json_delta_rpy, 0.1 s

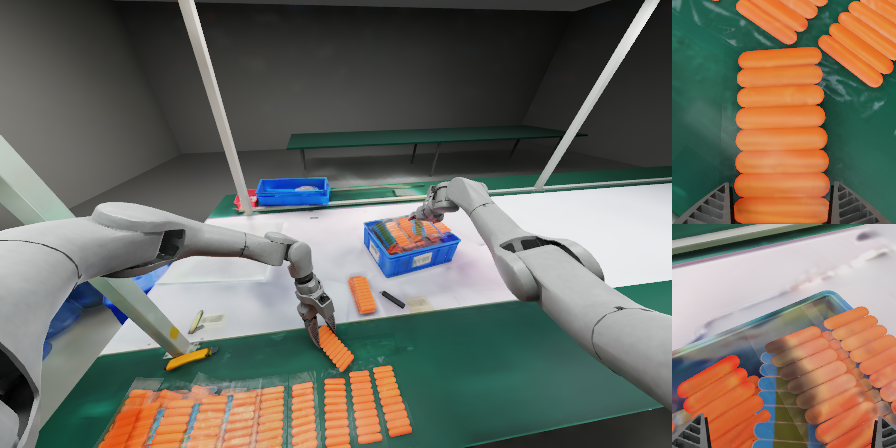R 836 -359 224, 69 -16 -70, -23 -97 0, 99. L 389 79 35, -25 -23 -94, -69 72 0, 60. Base. Camera 54 24 733, 83 3 -56, 2 -100 -2

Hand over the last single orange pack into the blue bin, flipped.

{"left": {"position": {"x": 1.0, "y": 0.0, "z": 2.8}, "grip": 0.45}}
